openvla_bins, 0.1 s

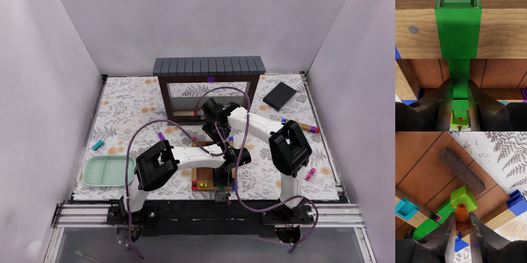R 88 48 998, -17 35 92, 70 -61 36, 15. L 97 172 972, 2 51 86, -100 2 1, 18. Camera 949, -2 -51 -86

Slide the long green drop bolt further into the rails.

128 128 128 128 128 128 0 128 128 128 128 128 128 0
